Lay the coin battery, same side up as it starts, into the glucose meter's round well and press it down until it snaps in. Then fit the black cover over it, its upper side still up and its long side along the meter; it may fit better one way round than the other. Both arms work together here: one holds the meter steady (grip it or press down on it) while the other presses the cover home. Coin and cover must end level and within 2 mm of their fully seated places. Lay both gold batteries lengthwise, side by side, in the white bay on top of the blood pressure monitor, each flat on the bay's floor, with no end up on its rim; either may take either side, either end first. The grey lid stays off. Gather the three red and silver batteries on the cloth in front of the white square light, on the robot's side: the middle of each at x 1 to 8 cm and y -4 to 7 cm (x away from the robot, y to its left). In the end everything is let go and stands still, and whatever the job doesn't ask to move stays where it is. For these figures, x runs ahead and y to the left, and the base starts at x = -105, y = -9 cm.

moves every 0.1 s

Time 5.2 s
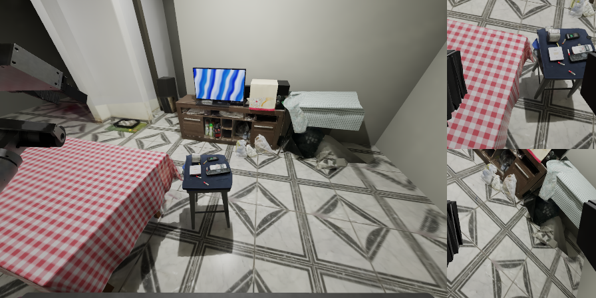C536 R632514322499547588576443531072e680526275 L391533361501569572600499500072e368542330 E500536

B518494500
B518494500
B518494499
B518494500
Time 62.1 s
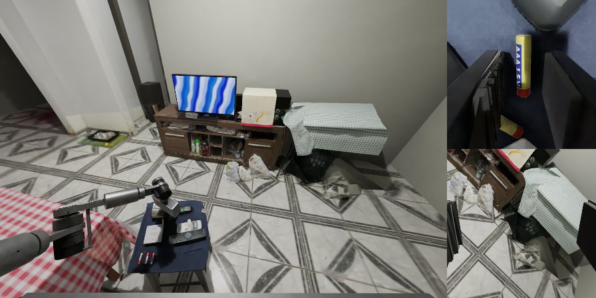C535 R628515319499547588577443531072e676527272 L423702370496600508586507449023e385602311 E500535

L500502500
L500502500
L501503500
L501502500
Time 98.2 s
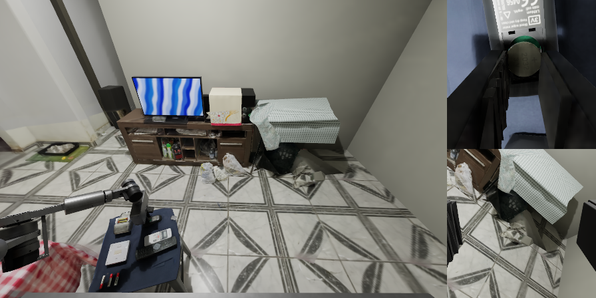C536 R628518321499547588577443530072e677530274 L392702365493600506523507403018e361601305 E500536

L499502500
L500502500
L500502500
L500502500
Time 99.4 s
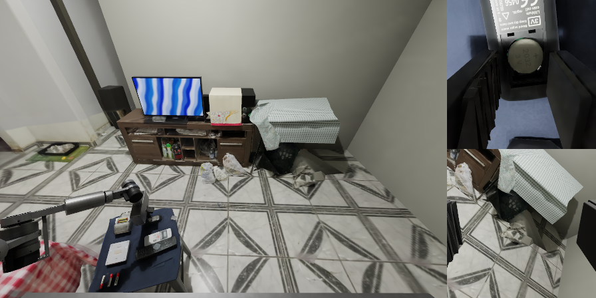C536 R628518321499547588577443530072e677530274 L392703365494600506523507403029e361602305 E500536

hold
hold
hold
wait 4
L500496500
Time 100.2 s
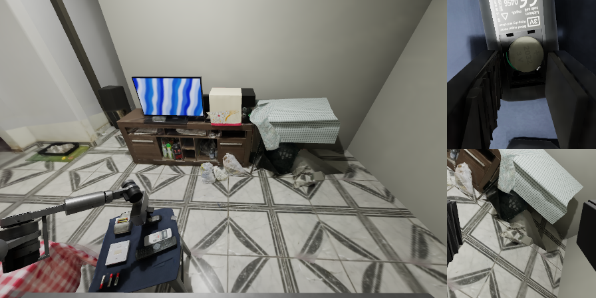C536 R628518321499547588577443530072e677530274 L392704365494600506523507403027e361602305 E500536

L499493500
L502494501501500496500
L505497501501501493500
L504499500501501493500
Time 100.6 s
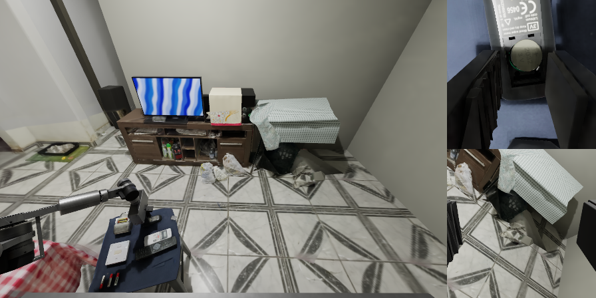C536 R628518321499547588577443530072e677530274 L393702365501600507522506403027e358601303 E500536

L503499500502500494500
L502499500501500494500
L502499500501500495500
L503498501501500495500
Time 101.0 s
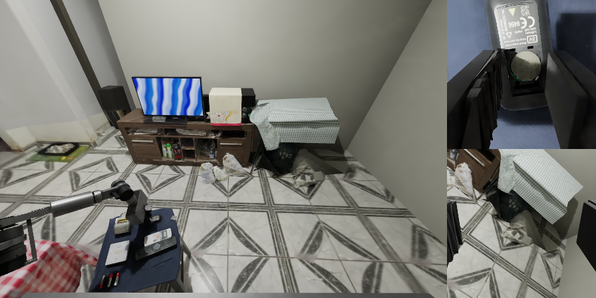C536 R628518321499547588577443530072e677530274 L395701366509599509523507403027e355601301 E500536

L502499500501500495500
L502499500501500496500
L502500500500500497500
L501500500500500497500
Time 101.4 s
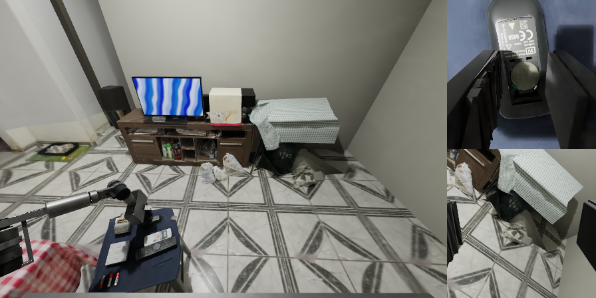C536 R628518321499547588577443530072e677530274 L397700366516598510522506403027e353600299 E500536

L501499500501500497500
L502499500501500497500
L502499500501501497500
L502499501501500497500
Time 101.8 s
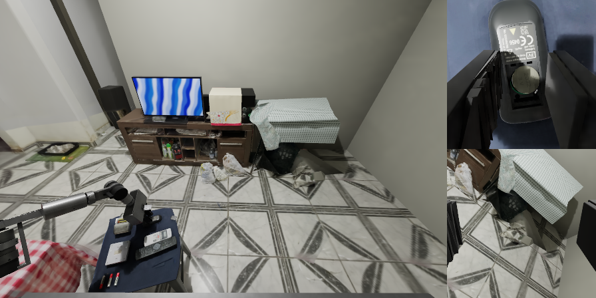C536 R628518321499547588577443530072e677530274 L397700366520597511522507403027e352600298 E500536

L502500500500500496500
L502500500500500496500
L502499500501500497500
L502499500501500497500
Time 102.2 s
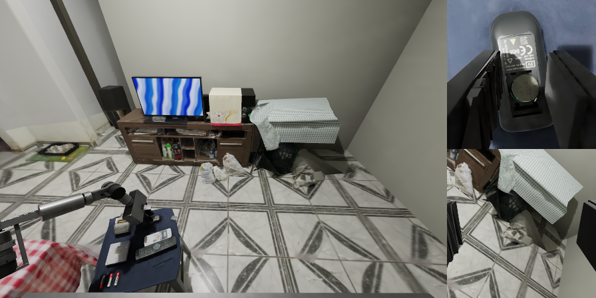C536 R628518321499547588577443530072e677530274 L398699366526596512522506403027e351601297 E500536

hold
hold
hold
hold
hold
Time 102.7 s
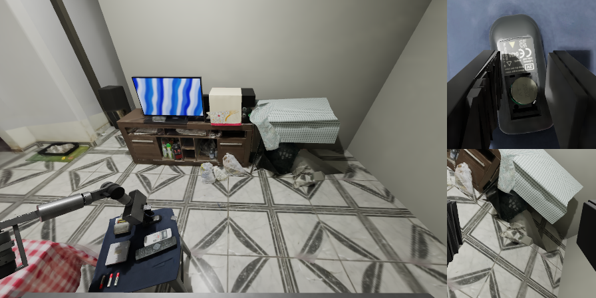C536 R628518321499547588577443530072e677530274 L399699366527595512522506403027e351601296 E500536

L500502500500500499473
L499503500501500499473
L498504500
L499504499
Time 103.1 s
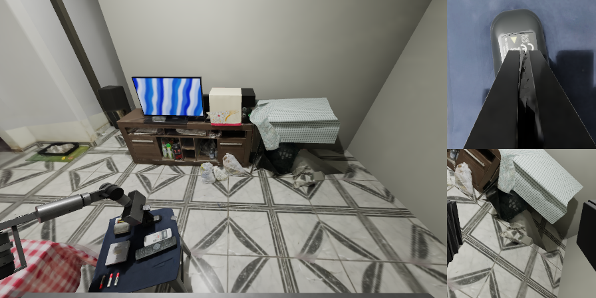C536 R628518321499547588577443530072e677530274 L398700366528595513523507403000e351601296 E500536

hold
hold
L500503501
L500505501
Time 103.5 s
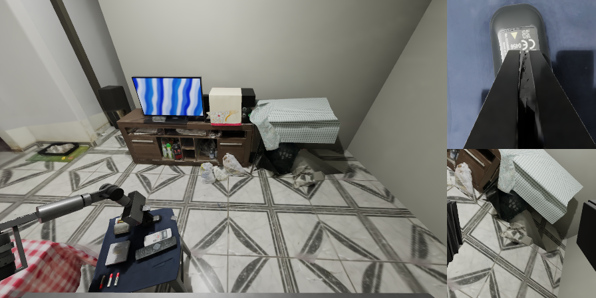C536 R628518321499547588577443530072e677530274 L397701366527595513523507403000e351601296 E500536

L500504500
L500503500
L500503500
L501502500
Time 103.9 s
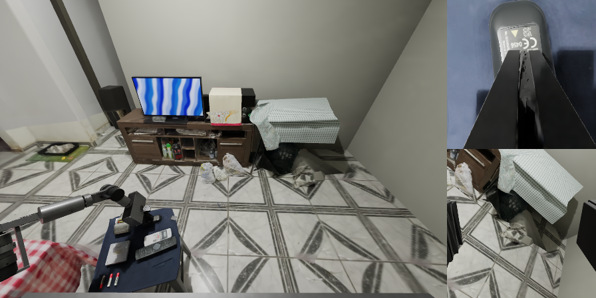C536 R628518321499547588577443530072e677530274 L397703367528595513523507403000e352602296 E500536

L500502500
L500502500
L500503500
L500503500
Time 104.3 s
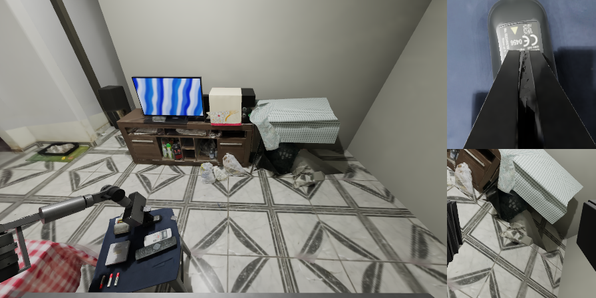C536 R628518321499547588577443530072e677530274 L397704367528595513523507403000e353602296 E500536

L500502500
L500502500
hold
hold
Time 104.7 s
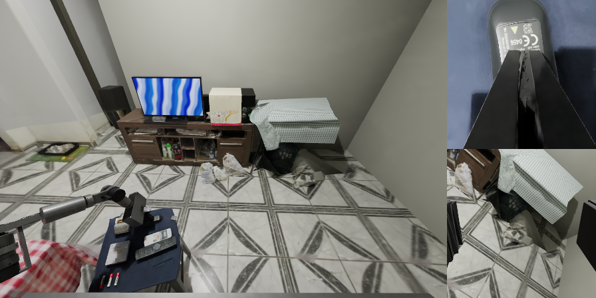C536 R628518321499547588577443530072e677530274 L397704367528595514523507403000e353602296 E500536

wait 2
L499496499
L498491498
L499490499500500500532
L500490500500500500532
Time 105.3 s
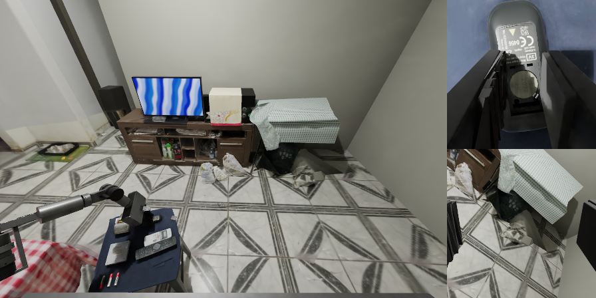C536 R628518321499547588577443530072e677530274 L397701366528595513523507403026e351601295 E500536

L500489501500500500511
L500489500
L499489500
L499489500
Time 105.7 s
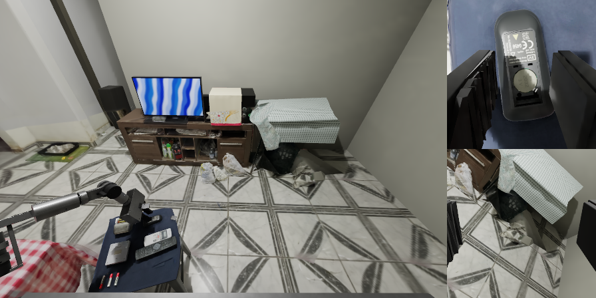C536 R628518321499547588577443530072e677530274 L397697366528595513523507403032e349599295 E500536

L500494500
hold
hold
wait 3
L509506500499504502500e510505507
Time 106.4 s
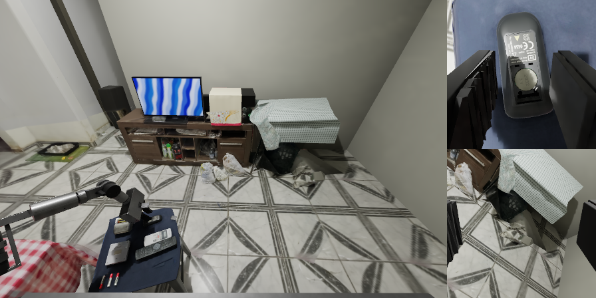C536 R628518321499547588577443531072e677530274 L397696366527595513522507403032e351600297 E500536

L532519499496512509500e536514523
L556523503496521516500e565519539
L567512512499527521500e582513544
L562496520502525521500e581503538
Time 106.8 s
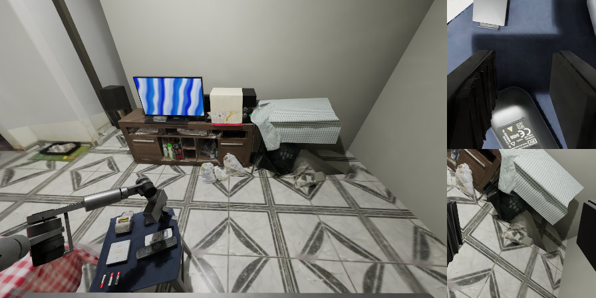C536 R628518321500547588577443530072e677530273 L419702368503600504489504401032e374605310 E500536

L540489519503517515500e555497523
L519493509502507505500e522497509
L504498502
hold
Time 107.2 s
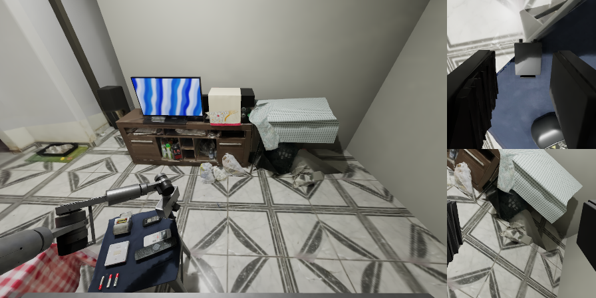C536 R628518321499547588577443530072e677530273 L427700372495600506478505403032e386604315 E500536

hold
hold
L498503499
L497506498
L497507498
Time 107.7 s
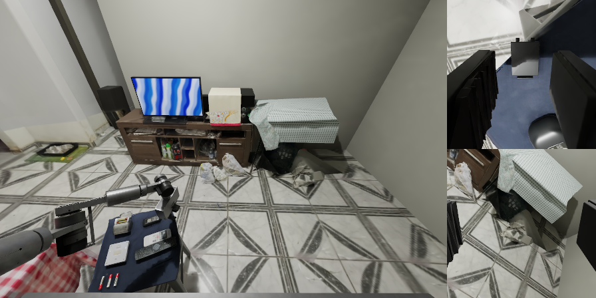C536 R628518321499547588577443530072e677530273 L426701371495600506478505403032e386604314 E500536

L497506498500499501500
L498504498
L500504499
L500505500
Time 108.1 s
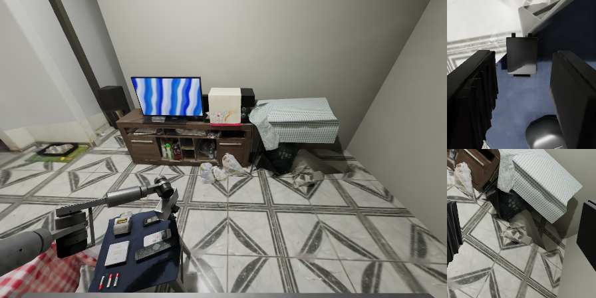C536 R628518321499547588577443530072e677530273 L425703371494600506479505402032e387605314 E500536

L500504500
L499504500
L500504500
L500503500
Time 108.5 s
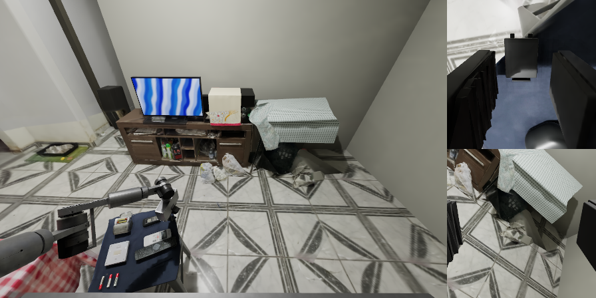C536 R628518321499547588577443530072e677530273 L425705371494600506479505402032e388605314 E500536

L500503500
L500503500
L500502500
L500502500
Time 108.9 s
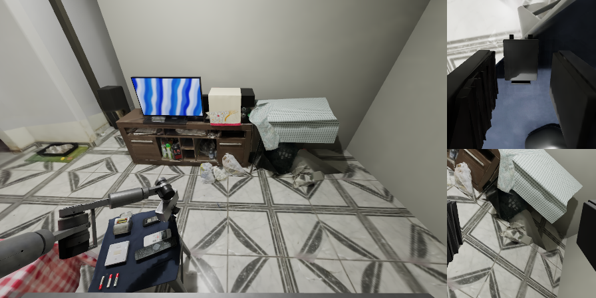C536 R628518321499547588577443530072e677530273 L425706371494600506479505402032e388606314 E500536

L500503500
L500503500
hold
L500502500
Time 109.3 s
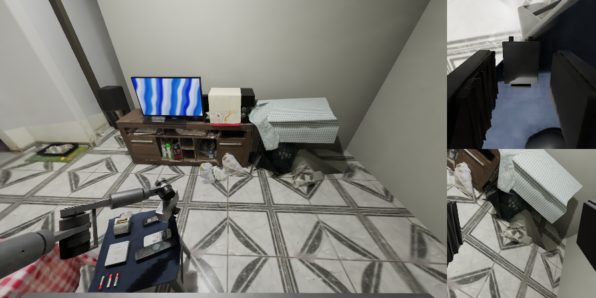C536 R628518321499547588577443530072e677530273 L425707371494600506479505402032e389606314 E500536

L500502500
L500502500
L500502500
L500502500
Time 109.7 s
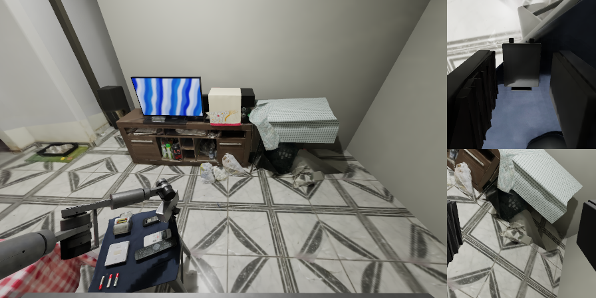C536 R628518321499547588577443530072e677530273 L425708371494600506479505402032e390606314 E500536

L499502500
hold
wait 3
L501500500
L502500500
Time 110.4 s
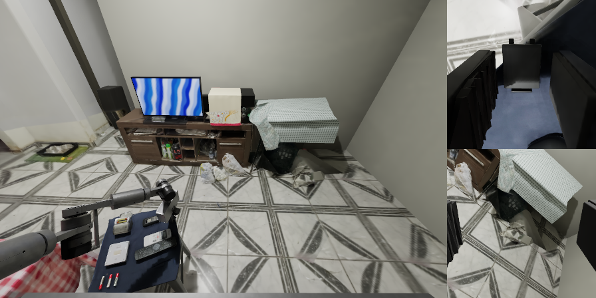C536 R628518321499547588577443530072e677530273 L425709371494600506479505402032e390606314 E500536

L502499500
L502499500
L502499499500500499500
L502499499
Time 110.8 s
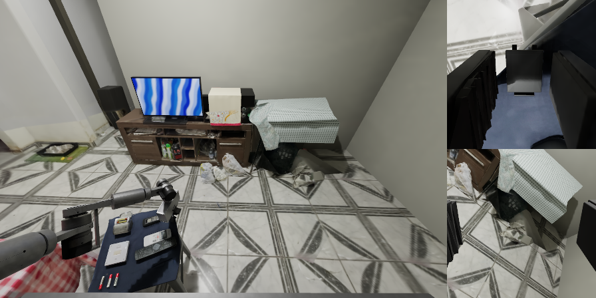C536 R628518321499547588577443530072e677530273 L426708372494600506479505402032e391606314 E500536

hold
hold
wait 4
L498502501
L496504501
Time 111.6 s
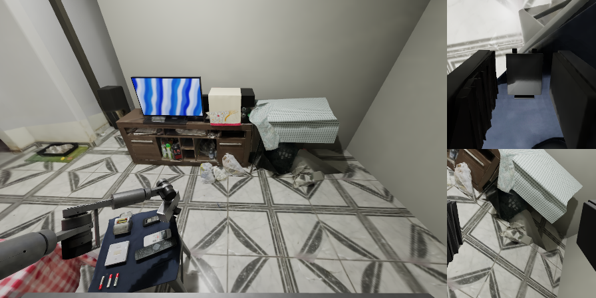C536 R628518321499547588577443530072e677530273 L426708371495600506479505402032e391606314 E500536

L497503500
L499502500
L500502500
L500502500
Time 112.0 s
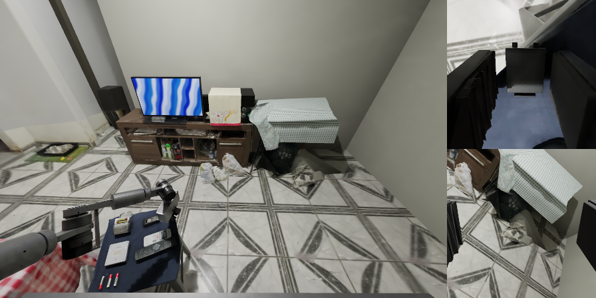C536 R628518321499547588577443530072e677530273 L425709372495600506479505402032e391606314 E500536

L500502501
L499502500
hold
hold
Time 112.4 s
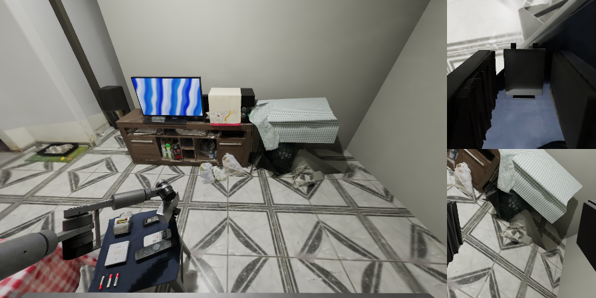C536 R628518321499547588577443530072e677530273 L425710372495600506479505402032e391606313 E500536

L500500500500500500485
L500500500500500500485
hold
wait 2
L499495500500500500506
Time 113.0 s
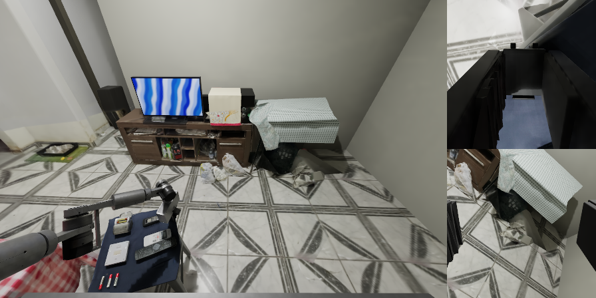C536 R628518321499547588577443530072e677530273 L425710372495600506479505402021e391606313 E500536

L498490499
L499490499
L499491500
L499491500
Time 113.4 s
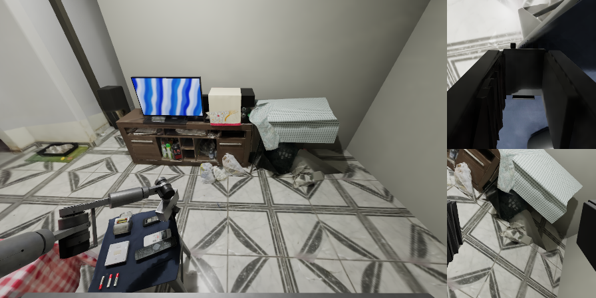C536 R628518321499547588577443530072e677530273 L425706371495600506479505402021e389606314 E500536

L500490500
L500490500
L500491500
L499495500
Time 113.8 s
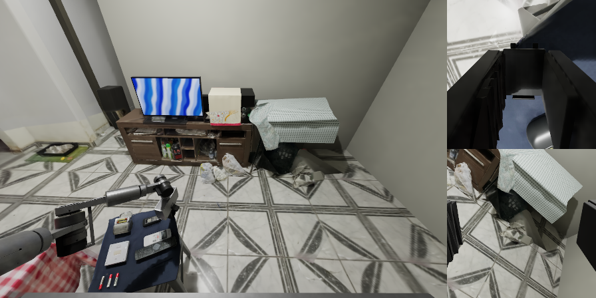C536 R628518321499547588577443530072e677530273 L425702371495600506479505402021e386605314 E500536

hold
hold
hold
L496500499500497500500e497500499
L485500497500491499500e487499497
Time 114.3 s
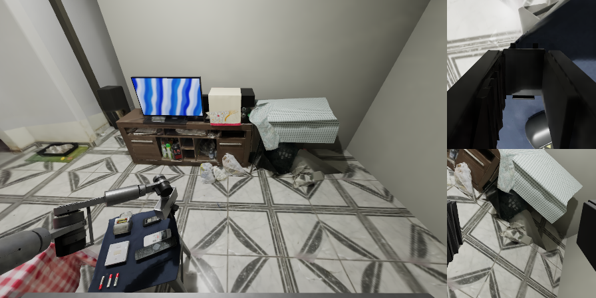C536 R628518321499547588577443530072e677530273 L424701371495600506481505402021e385604314 E500536

L470499495500484499500e474498493
L459498493501479499500e466497490
L454495491501477499500e461495487
L452494488501477500500e462493486
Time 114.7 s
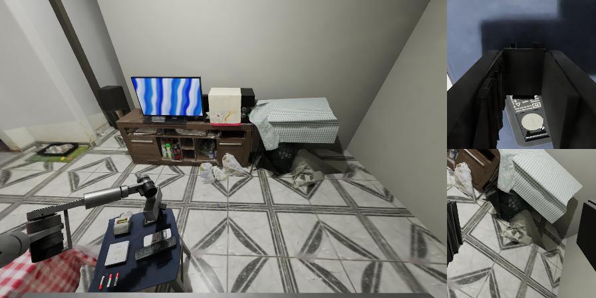C536 R628518321499547588577443530072e677530274 L406700368495600506515506401021e370603310 E500536

L457493490501478500500e466491487
L466494491501483500500e473492489
L479496494501490500500e484495493
L491498497500497500500e494498497
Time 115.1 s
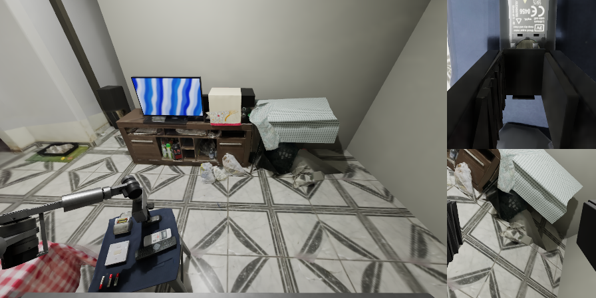C536 R628518321499547588577443530072e677530274 L393697365493600506536508407021e360600306 E500536

hold
hold
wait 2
L500503500
L501506500
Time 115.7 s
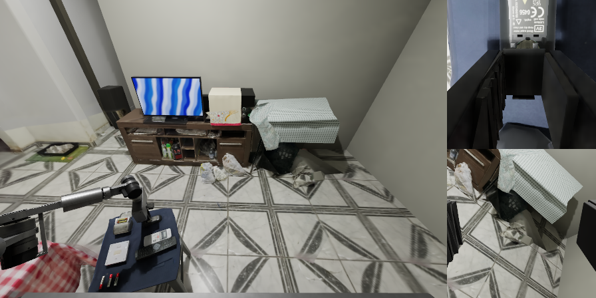C536 R628518321499547588577443530072e677530274 L394698365494600506536508407021e360600306 E500536

L500506499
L500504499
L500503500
L500504500
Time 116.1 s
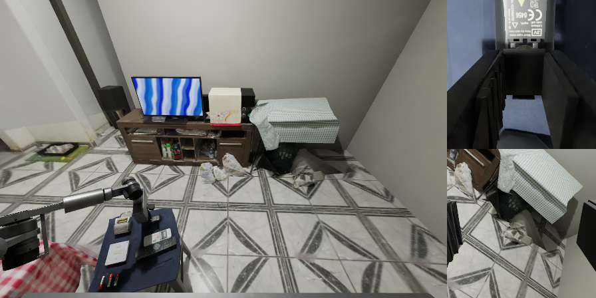C536 R628518321499547588577443530072e677530274 L394699365494600506536507407021e361601305 E500536

L500504499
L500504499500499501500
L500503500
L501502500
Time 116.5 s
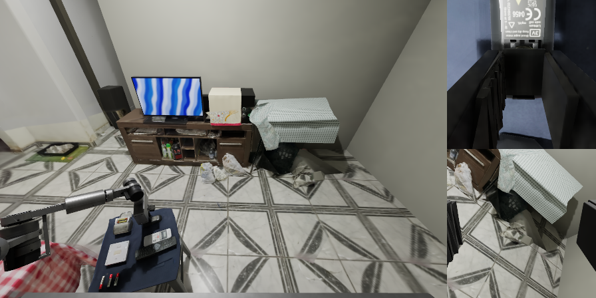C536 R628518321499547588577443530072e677530274 L394701365493600505537508407021e361601305 E500536

L500502500
L500503499
L500502500
L500502500
